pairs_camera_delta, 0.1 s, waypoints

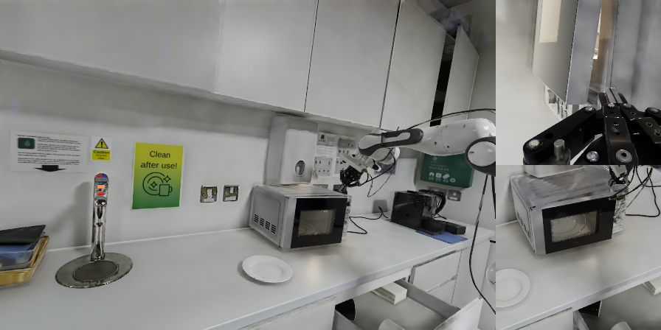R 481 125 1233, -43 83 36, -45 -53 72, 0. Camera 474, 11 -99 -9

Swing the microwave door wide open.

position x=-4 y=+2 z=+0 rotation rx=-1.3 ry=-0.5 rz=+0.3 grip=-1
